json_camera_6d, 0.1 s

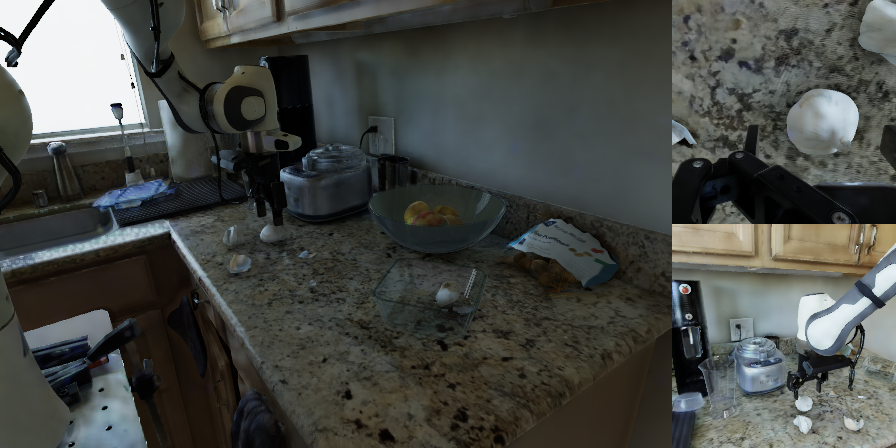R -157 -7 1010, 7 95 32, -56 -23 80, 87. Camera 405, -6 -93 -36
{"arm": {"position": [-0.157, -0.007, 1.010], "rotation": [-0.828, 0.230, -0.511, -0.556, -0.229, 0.799], "gripper": 0.087}}

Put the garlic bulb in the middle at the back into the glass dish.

{"arm": {"position": [-0.157, 0.011, 1.025], "rotation": [-0.829, 0.240, -0.505, -0.556, -0.261, 0.789], "gripper": 0.088}}
